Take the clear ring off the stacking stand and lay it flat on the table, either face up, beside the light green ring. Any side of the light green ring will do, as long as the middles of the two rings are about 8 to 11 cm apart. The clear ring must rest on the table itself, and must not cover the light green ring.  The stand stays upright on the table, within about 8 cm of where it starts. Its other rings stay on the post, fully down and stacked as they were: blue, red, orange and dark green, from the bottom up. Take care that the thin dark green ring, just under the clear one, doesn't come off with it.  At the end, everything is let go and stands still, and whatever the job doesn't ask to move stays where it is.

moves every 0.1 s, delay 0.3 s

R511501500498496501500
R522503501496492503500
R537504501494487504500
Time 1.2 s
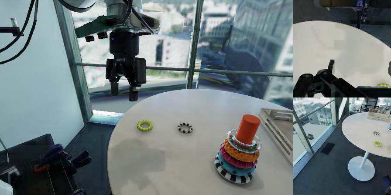C528 R485554340495595469434520572087e394443302

R549505501492485505500
R552505501492485506500
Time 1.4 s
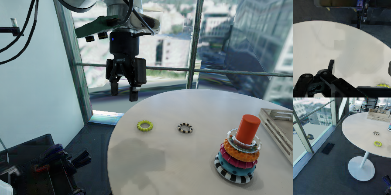C528 R486554340495595468432520570087e395444303

R554506500491484507500
R555505499490483508500
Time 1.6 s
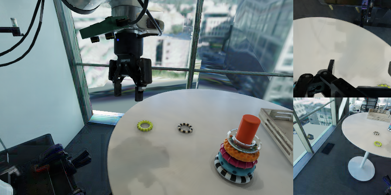C528 R491555341496594465426521564087e399444305

R553503499490484507500
R555503499490484507500
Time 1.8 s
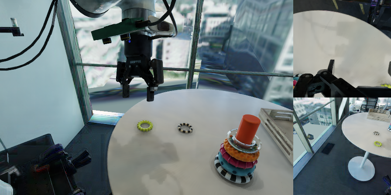C528 R497556341497593462421521558087e406445309

R556502499490484507500
R554502499491484507500
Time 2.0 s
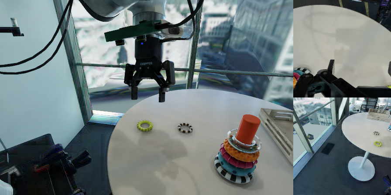C528 R504557341498591458416521550087e412446313

R554502499491484507500
R555503499490483507500
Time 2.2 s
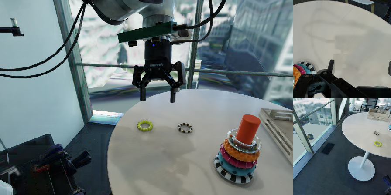C528 R511558341499589454411521541087e418448316

R553502499490484507500
R554503499490485507500
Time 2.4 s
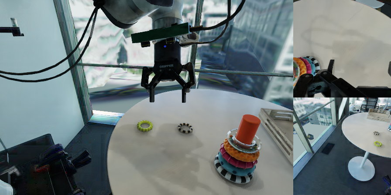C528 R518559342500587451408519533087e423451319

R555503499491485506500
R557503499491486506500
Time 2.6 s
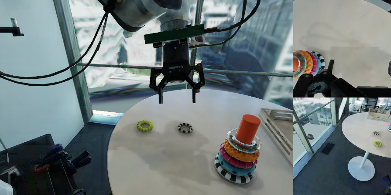C528 R525559342503585447405518524087e428454322

R557504498491486506500
R558505497491486506500
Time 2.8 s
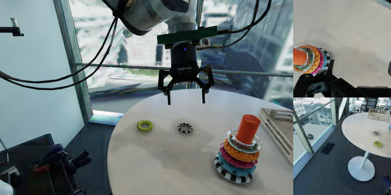C528 R532560342505583444403516516087e433457325

R556506497492486506500
R544504497493489505500
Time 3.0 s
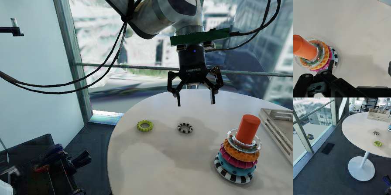C528 R540561342507581441401514508087e438461327

R539504496493489505500
R534504495493489505500
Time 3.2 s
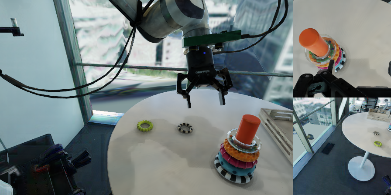C528 R547562342509579439401512500087e442465329

R531503494493489504500
R528503494494490504500
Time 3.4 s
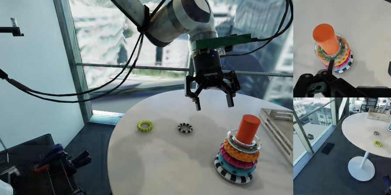C528 R552564341511577438401509494087e445468330

R524502495495492503500
R520502494496493503500
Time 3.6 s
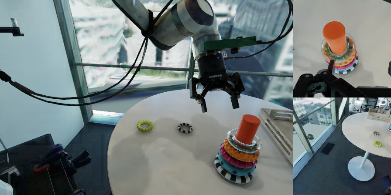C528 R556565341513576436401507488087e448471331

R517502494496493502500
R515502493496493502500
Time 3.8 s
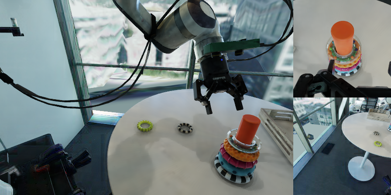C528 R559566340515574435401505484087e449473332

R515503493496492502500
R515504494497492502500
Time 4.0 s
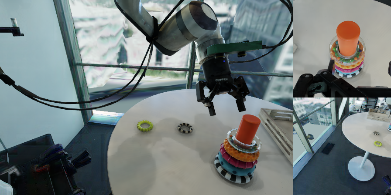C528 R560567340515573434402503481087e450474332

R515504494497492501500
R513503495498494500500
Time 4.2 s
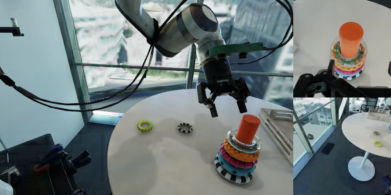C528 R561567339516572432402501478087e451474333

R510501497499496500500
R508500498
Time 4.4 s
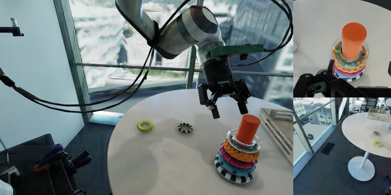C528 R562568338518571432403500475087e451475333

R507499498
R507499498
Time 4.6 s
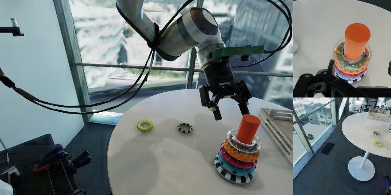C528 R563568338518570431404499473087e451475333

R507499498
R506499498
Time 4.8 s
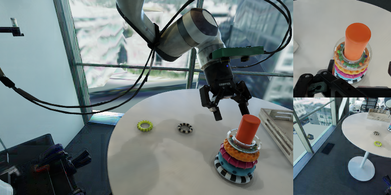C528 R563568338518570431404499473087e451475333

R505499499
R503500500
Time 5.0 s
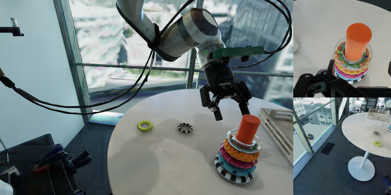C528 R563568338519570432404499472087e451475333

hold
hold
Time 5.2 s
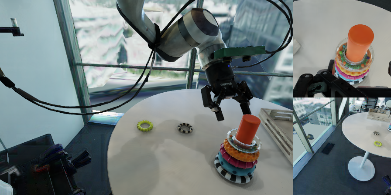C528 R564568337520570432404499472087e451475332

hold
R502507495
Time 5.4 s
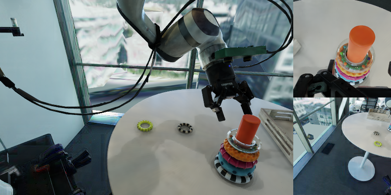C528 R564568337520571432404499471087e452475332

R504514490
R506520484
R506523481
R505523481
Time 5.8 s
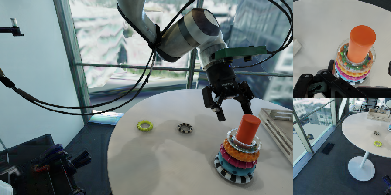C528 R565569337520571432404499471087e452476332

R502519483
R500515486
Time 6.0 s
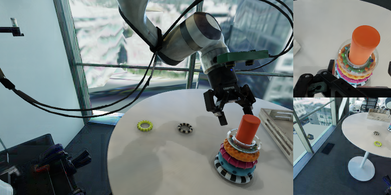C528 R567572334520570432404499471087e453477332

R498511490
R497509491
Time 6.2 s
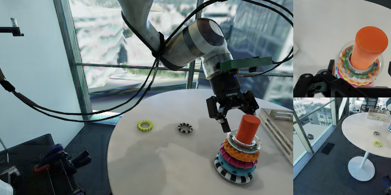C528 R568576331520570432404499471087e455478331

R497508492
R497509492
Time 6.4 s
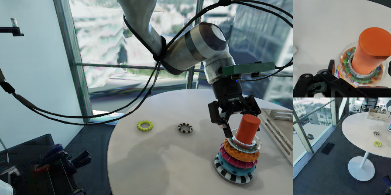C528 R569578329520570432404499471087e455479331

R497511491
R497512491
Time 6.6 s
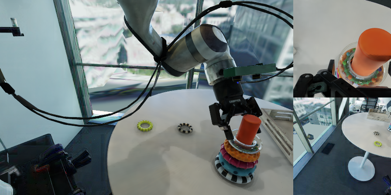C528 R569578329520570432404499471087e456479331

R497511492
R496508494
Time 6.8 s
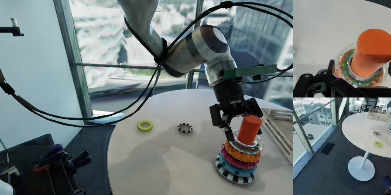C528 R569578328520570432404499471087e456480330

R495505497
R495502498
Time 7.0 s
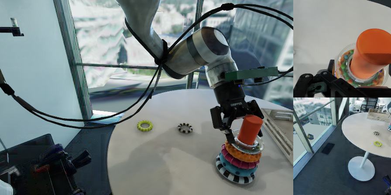C528 R569580327520570432404499471087e456480330

R495502499
R495502499
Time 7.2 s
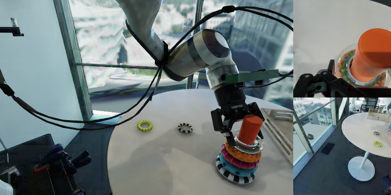C528 R570581326520570432404498471087e457480330

R495501499
R495500499
R496498498
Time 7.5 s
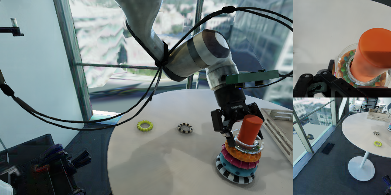C528 R569581326520570432404498470087e457480330

R497497499
R497496499
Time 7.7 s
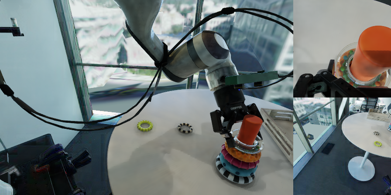C528 R569582326520570432404499471087e457480330

R498496500
R498497500
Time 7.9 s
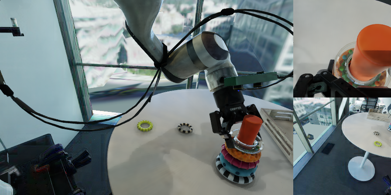C528 R569582326520570432404499471087e457480330

hold
hold
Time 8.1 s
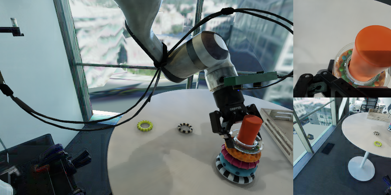C528 R569582326520570432404499471087e456480330

hold
hold
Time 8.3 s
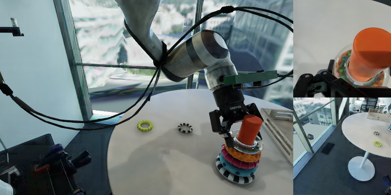C528 R568581326520571432404500471087e456479330

hold
hold
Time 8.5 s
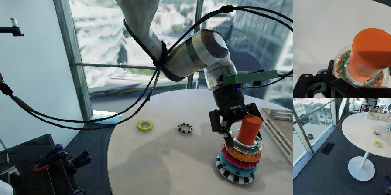C528 R568581326520571432404499471087e456479330

R500501500500500500460
R500501500500500500460
R500501500500500500460
R500501500500500500460
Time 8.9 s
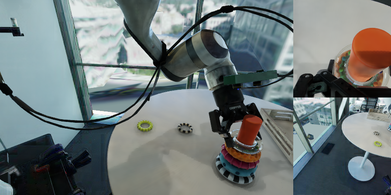C528 R568581326520571432404500471084e456479330

R500501500500500500460
hold
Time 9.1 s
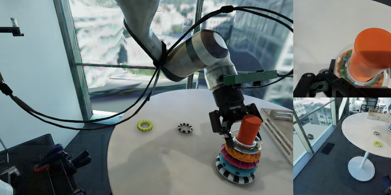C528 R568581326520571432404500471084e456479330

hold
hold
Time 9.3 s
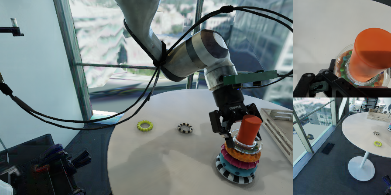C528 R568581326520571432404500471084e456479330

hold
R500494501
R499487502
R499471502
R499455502
R497442501
R495434500
R494440500499500503490
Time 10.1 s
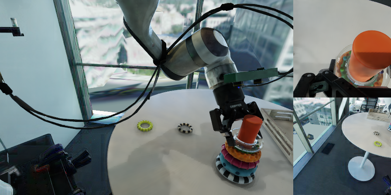C528 R569577326521571433404502471084e455477329

R493448501500500504490
R493468502500500504490
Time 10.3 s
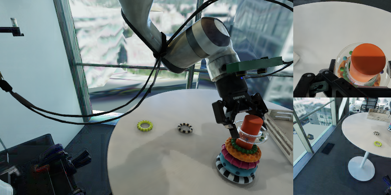C528 R570568326522570432404503471084e453474328

R493483502501501505490
R493494503501501505490
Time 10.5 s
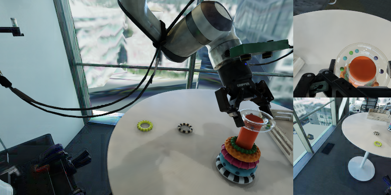C528 R570559326523569432404503471084e450471327

R493499503501501505490
R494499503501501505490
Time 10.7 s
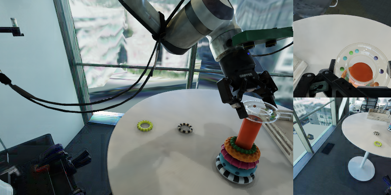C528 R570556325524569432405504471084e449470327

R494499503501501505490
R496498503501501504490
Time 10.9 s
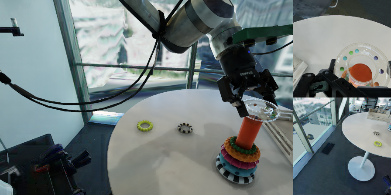C528 R570556325524569432404504471084e449470327

R499497503
R501497502
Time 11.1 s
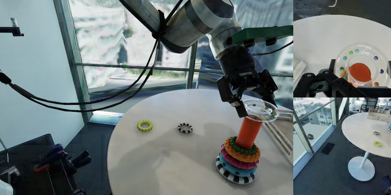C528 R568556325522570432404501471084e449470327

R502498501
R503500500
